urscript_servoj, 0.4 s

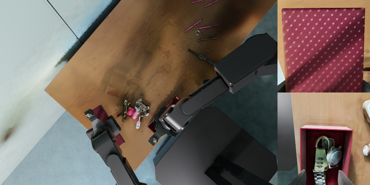R joints -66 18 98 -90 -63 11 63, 380 25 65, 1 21 -98, 100 -3 1, 36. L joints 38 -17 -30 71 31 4 -79, 557 185 62, 31 -10 -95, -28 -96 2, 69. Camera 482 59 981, 6 -7 -100, -76 -65 0
servoj([-1.1538, 0.3152, 1.7072, -1.5626, -1.1061, 0.1986, 1.1029]) # right
rq_move(163) # right
servoj([0.6587, -0.2984, -0.5217, 1.2406, 0.5390, 0.0770, -1.3875]) # left
rq_move(80) # left

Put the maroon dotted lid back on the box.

servoj([-1.0532, 0.8074, 1.6121, -1.6640, -0.9467, 0.4732, 0.4960]) # right
rq_move(166) # right
servoj([0.6633, -0.3681, -0.6521, 1.3923, 0.7498, -0.1536, -1.4215]) # left
rq_move(92) # left
